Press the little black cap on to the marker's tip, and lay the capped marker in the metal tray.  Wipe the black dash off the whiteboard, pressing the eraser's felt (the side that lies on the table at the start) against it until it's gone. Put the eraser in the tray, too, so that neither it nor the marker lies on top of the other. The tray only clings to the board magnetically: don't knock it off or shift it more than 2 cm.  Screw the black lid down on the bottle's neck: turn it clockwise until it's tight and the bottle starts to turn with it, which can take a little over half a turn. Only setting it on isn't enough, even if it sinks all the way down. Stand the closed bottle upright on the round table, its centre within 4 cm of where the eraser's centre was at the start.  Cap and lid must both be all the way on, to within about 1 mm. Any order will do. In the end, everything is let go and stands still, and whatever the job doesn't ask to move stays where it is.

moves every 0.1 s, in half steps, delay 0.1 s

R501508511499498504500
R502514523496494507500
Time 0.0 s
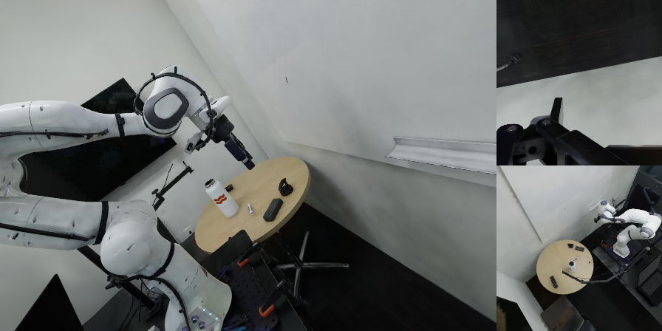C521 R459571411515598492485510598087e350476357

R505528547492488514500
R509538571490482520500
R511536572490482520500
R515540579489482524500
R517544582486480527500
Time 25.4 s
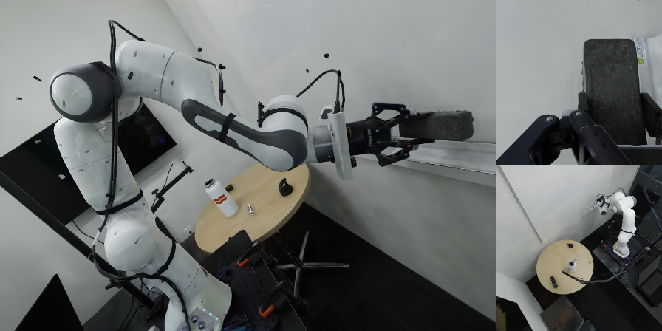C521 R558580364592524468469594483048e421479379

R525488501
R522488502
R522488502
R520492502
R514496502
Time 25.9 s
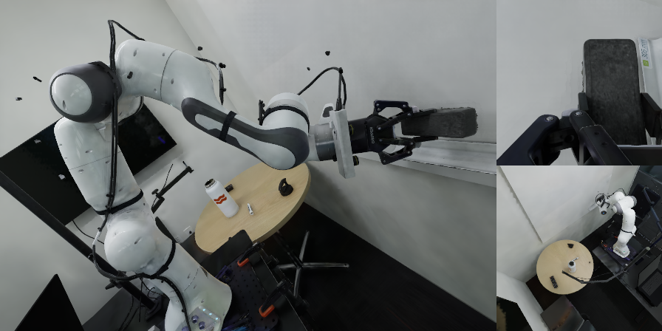C521 R560579363592523468470594483048e422480379

R510500503
R503502503
hold
hold
hold
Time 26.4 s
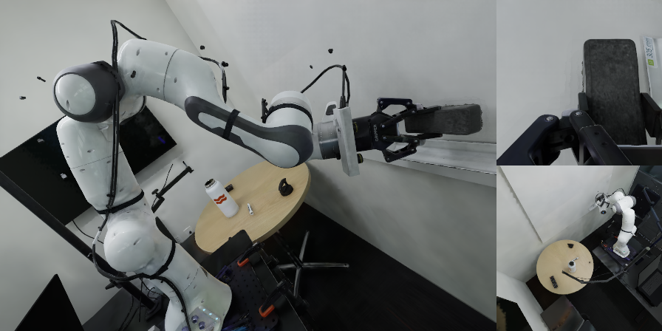C521 R562579364592523469471594483048e423480379

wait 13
R499502496497500503490
R502508492495500509490
R509522482490500520490
R516532471486502529490
R526542459482504536490
R535554456480504542490
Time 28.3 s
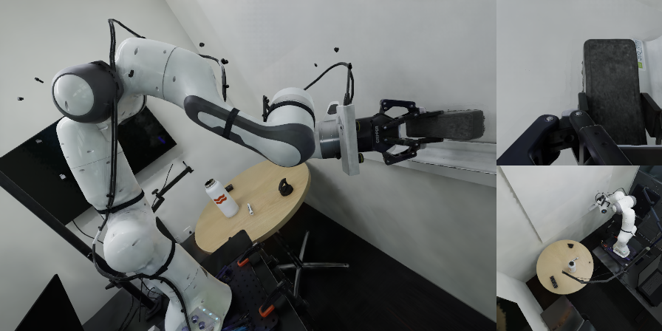C521 R561581362590530468462590479048e424481378

R542564456477504545490
R545568459477502545490
R541554474483500533490
R538552482484500527490
R535548487487500523490
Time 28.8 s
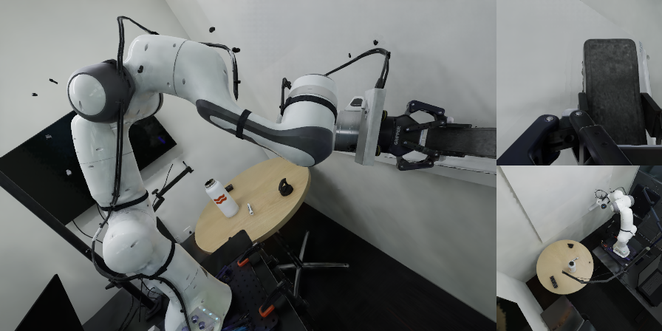C521 R565590353579548462440575471048e431486379

R532542490488500520490
R531538494492498514490
R527534499493498509490
R525532501494498507490
R521524500496500505490
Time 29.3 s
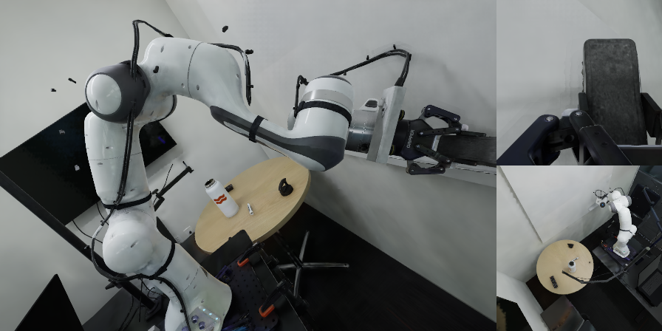C521 R567595352575553460434569469048e436490380

R520524502
R520524502
R520524502
R518524501
R518524503
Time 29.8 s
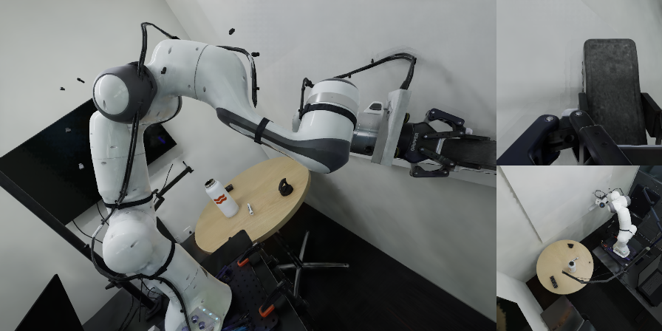C521 R568598352574553459434568468048e438492381

R517520505
R515516504
R515514504
R515512506
R513512506
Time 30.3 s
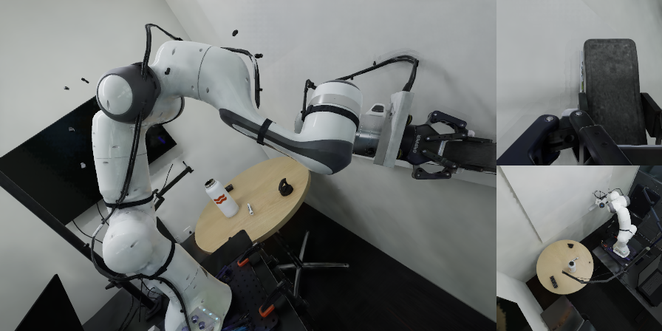C521 R569600352574553459433567468048e439493381

R513512506
R512510503
R510508503
R506504500
R504502499
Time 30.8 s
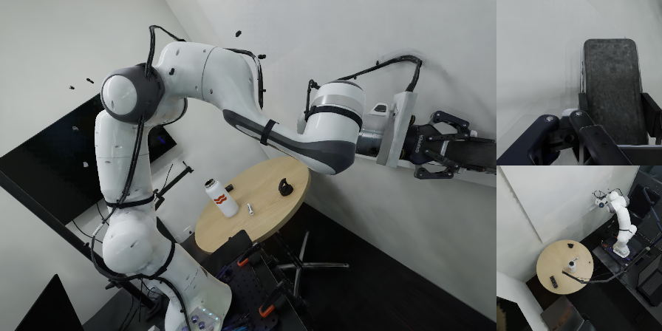C521 R570601352574554459433567468048e440494382

hold
R499504502
R499504502
R499504502
R499504502500500500514
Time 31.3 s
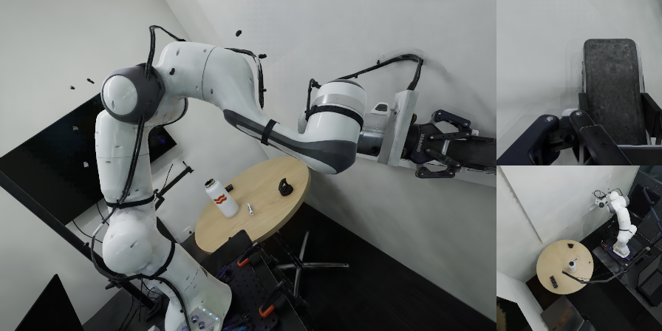C521 R570600352574554459433567468048e440494382

R499504502500500500512
R499504502500500500512
R498504501500500500507
hold
hold
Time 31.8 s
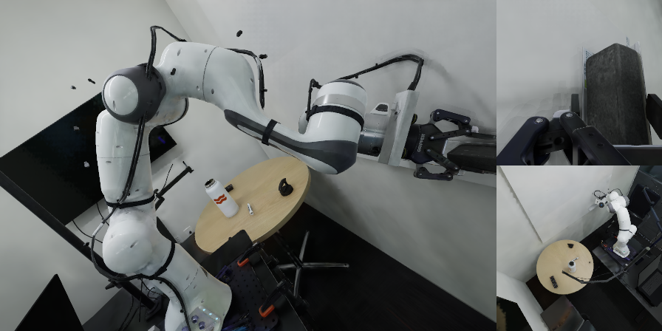C521 R571601352574554459433567468060e440494382

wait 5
R487492501
R477484500
R453464504
R430444505
R410440525503502503500
R395438541505504504500
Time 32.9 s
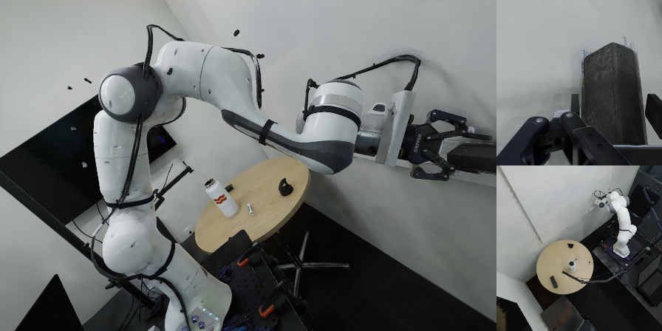C521 R568600353573555459433567468060e438493382

R406448538503504503500
R408466547505506504500
R412482554505508504500
R416490555505510504500
R416494564505510505500
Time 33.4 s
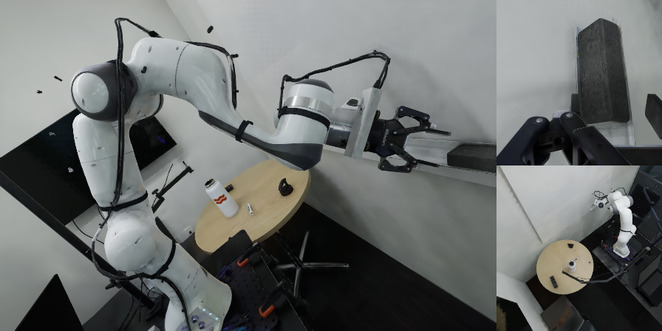C521 R557596365571560462430566473060e428484381

R417494568507510506500
R418492562505510505500
R419492560505510505500
R416492562507510506500
R418492556505510505500
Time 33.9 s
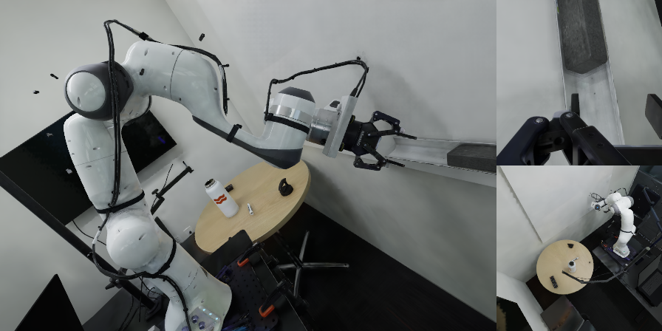C521 R548598380566565463426565481060e423481383

R417492558505510505500
R417494560505510505500
R420494556505508505500
R420494556505508505500
R418494556506510508500
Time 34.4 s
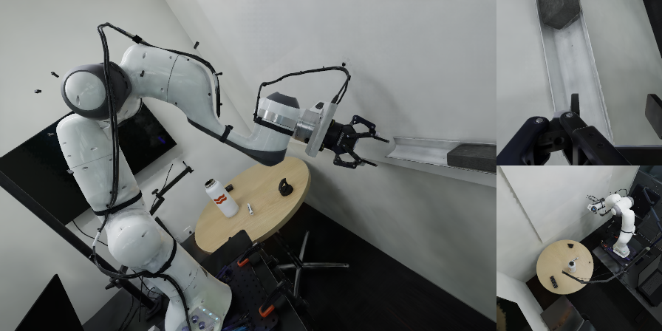C521 R538601395562570465423563488060e419480385

R421492553504510507500
R420492555504508507500
R420494556505508505500
R421494551505508505500
R421494551505510505500
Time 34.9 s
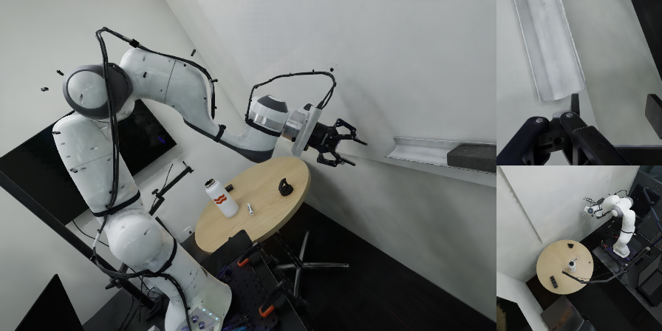C521 R530603409558575468420560495060e416479387

R421494553504510507500
R424494549505510505500
R424494549502510507500
R422496549502510507500
R427496546502510507500
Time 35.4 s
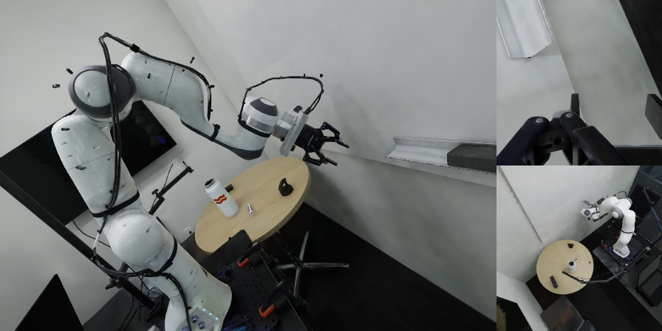C521 R519606425552580471417555503060e414479390

R426498548504510507500
R428502548504510507500
R433502546502510507500
R433508546502510509500
R434512550502512509500
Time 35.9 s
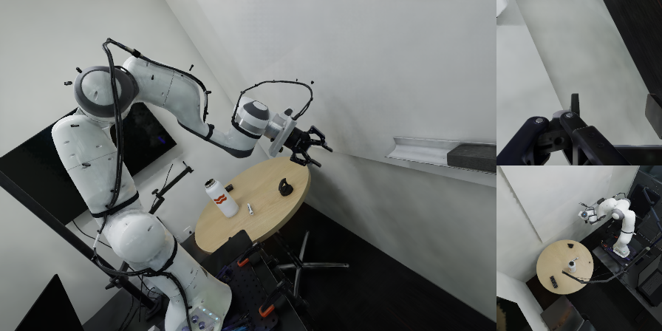C521 R509609437547585475414550509060e413479392

R441516548502512509500
R442520550501512511500
R442522552501512511500
R445522549501510511500
R442522550501510511500
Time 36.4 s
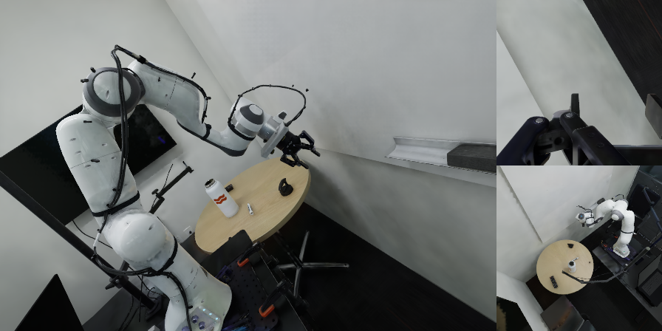C521 R499613450539590479411542517060e413481396

R442524552501510511500
R445522549501510511500
R442522550499510510500
R442522552501512511500
R442522550499512510500
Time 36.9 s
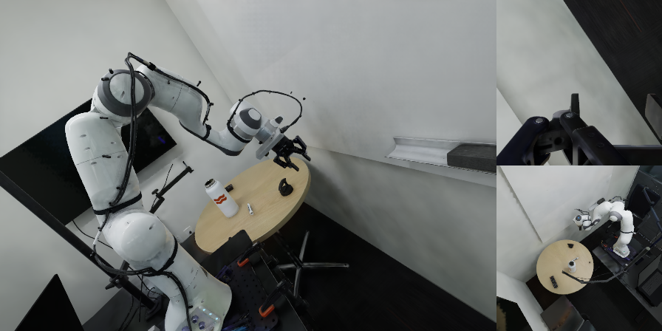C521 R489619465529594484408533524060e414484401

R442522552499512510500
R442524552501512511500
R444524551499512510500
R442524550499512510500
R441524554501512511500
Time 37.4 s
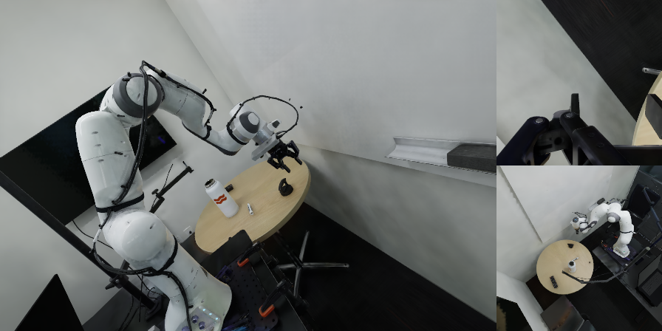C521 R480624477522597489407524529060e416487406

R442524550499512510500
R442524552501512511500
R441526554501512513500
R444524551499512510500
R444526553499512510500
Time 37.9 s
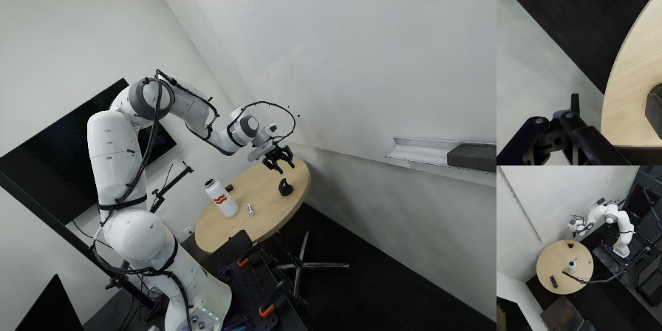C521 R470629490513599494407514535060e418492411

R441528556499512510500
R442526552499510512500
R445524547499510510500
R454520537498508508500
R461516527496508505500
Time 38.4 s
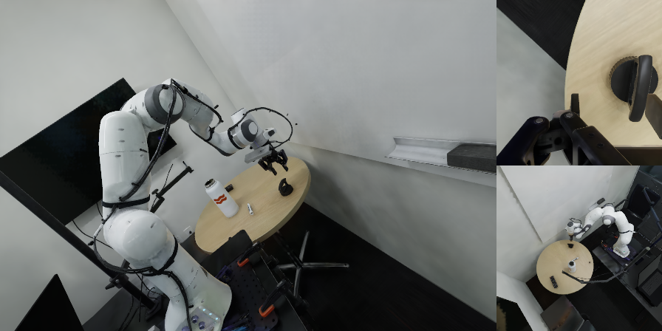C521 R461634504504600500409504540060e420498416

R465512519496506505500
R469510514495506505500
R473506507495506503500
R474506503493504502500
R475504501493504502500
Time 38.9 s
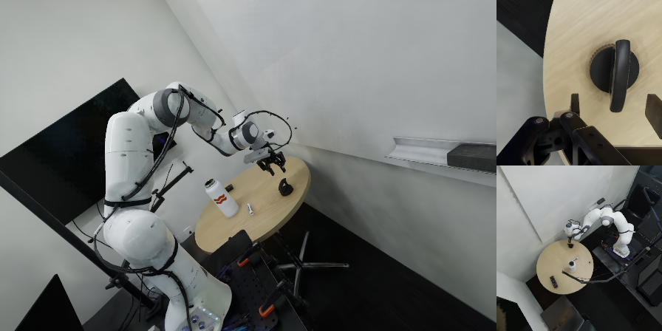C521 R458636509501600502410500543060e421502419

R475504501493504502500
R475504499494504500500
R476504497494504500500
R477502492492502500500
R480500490492502500500
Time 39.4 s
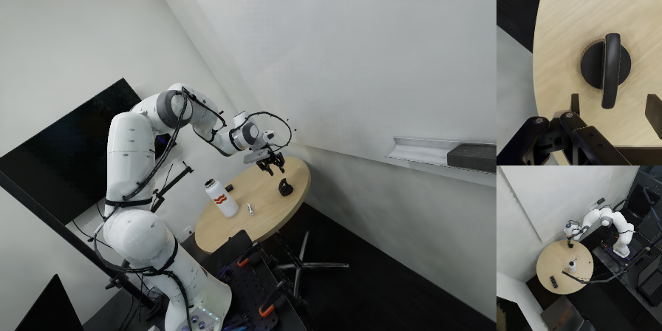C521 R456637511499600503410498543060e421503420

R483500487492502500500
R483498485492502500500
R483498485492502498500
R483498485492502498500
R486498484492502498500
R492498483492500498500
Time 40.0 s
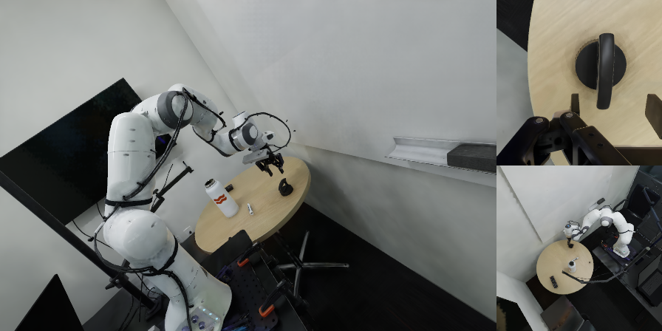C521 R454638512499600502410498544060e421503420

R500496485494500498500
R506494487
R507492491
R505492495
R501494496
